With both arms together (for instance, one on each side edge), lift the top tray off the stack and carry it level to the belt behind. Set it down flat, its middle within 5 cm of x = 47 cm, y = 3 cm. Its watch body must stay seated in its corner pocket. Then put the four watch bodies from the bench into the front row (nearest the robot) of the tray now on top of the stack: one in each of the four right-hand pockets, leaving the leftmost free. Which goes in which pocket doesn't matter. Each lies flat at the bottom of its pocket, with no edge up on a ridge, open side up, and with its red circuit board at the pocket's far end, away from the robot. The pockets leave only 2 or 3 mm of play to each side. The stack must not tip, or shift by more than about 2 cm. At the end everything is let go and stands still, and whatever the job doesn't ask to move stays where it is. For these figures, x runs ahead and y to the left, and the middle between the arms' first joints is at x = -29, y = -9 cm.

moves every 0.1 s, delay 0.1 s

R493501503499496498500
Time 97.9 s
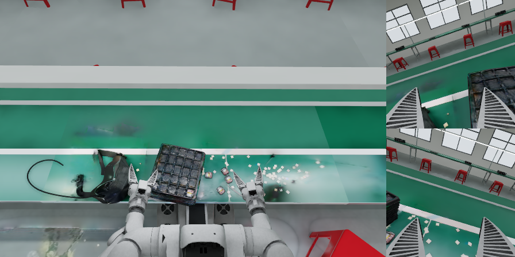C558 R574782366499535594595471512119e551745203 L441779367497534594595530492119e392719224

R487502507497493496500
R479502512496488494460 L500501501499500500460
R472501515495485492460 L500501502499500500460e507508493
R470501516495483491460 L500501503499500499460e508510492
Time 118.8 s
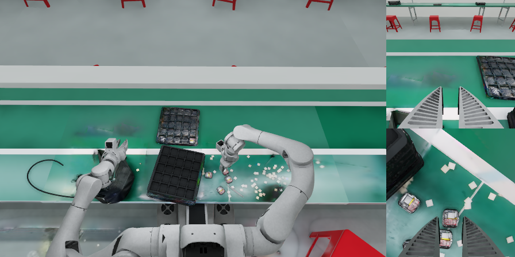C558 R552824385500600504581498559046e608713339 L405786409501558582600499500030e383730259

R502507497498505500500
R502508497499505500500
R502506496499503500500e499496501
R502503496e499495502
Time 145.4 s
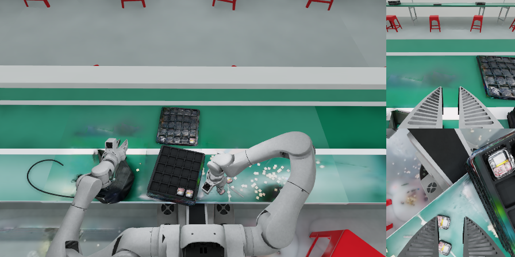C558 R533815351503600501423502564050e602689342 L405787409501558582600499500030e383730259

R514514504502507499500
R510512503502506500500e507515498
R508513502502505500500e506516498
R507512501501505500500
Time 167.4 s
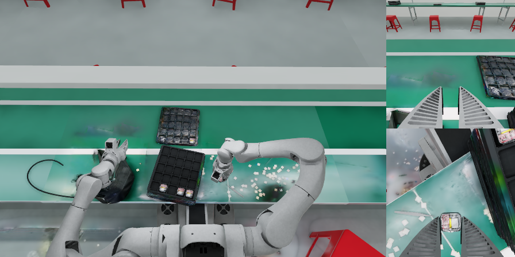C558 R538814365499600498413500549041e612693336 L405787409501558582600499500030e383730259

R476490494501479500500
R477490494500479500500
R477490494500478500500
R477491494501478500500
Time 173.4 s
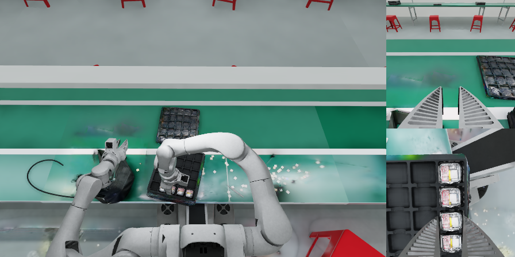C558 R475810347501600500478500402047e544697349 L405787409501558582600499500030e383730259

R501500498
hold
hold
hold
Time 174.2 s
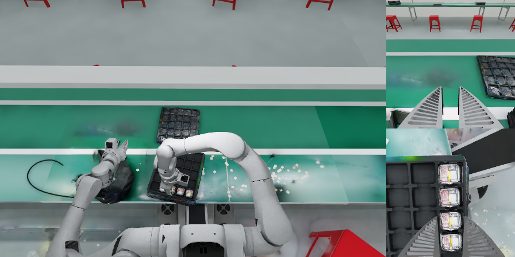C558 R475807346501600499477500403048e545694349 L405787409501558582600499500030e383730259

R501471500
R502471501
R502478502e500477496
R501485501e499480496
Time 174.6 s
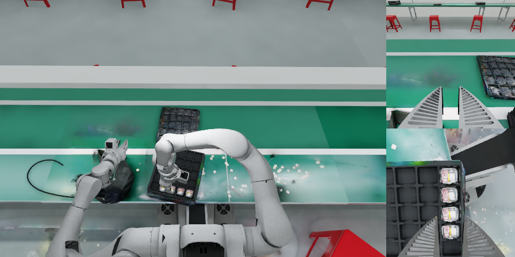C558 R475798346501600499477500403048e545689348 L405787409501558582600499500030e383730259

R500493501
R499498500
hold
hold
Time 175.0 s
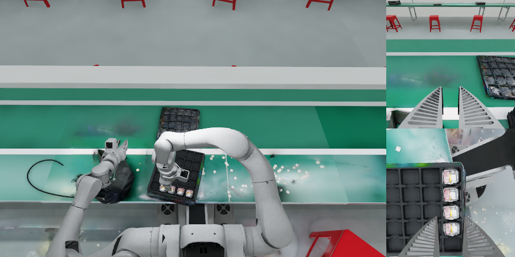C558 R476795346501600500478500402048e545684347 L405787409501558582600499500030e383730259

hold
hold
hold
hold
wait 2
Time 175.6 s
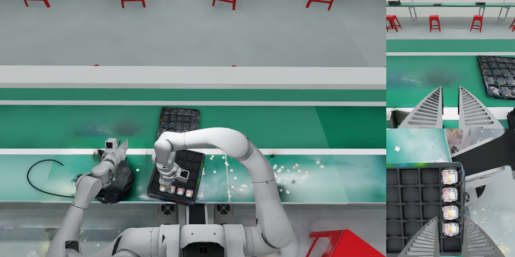C558 R476795346501600500478500402048e544684347 L405787409501558582600499500030e383730259

hold
hold
hold
hold
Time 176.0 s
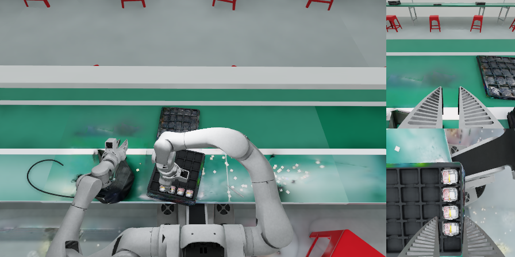C558 R475795346501600500478500402048e544684347 L405787409501558582600499500030e383730259

hold
hold
hold
hold
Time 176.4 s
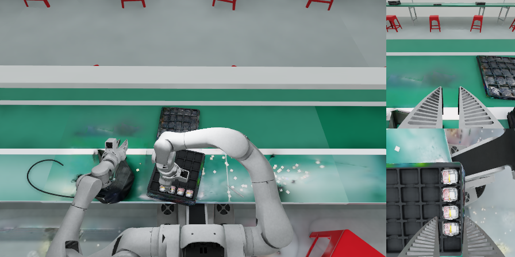C558 R475795346501600500478500403048e544684347 L405787409501558582600499500030e383730259

done
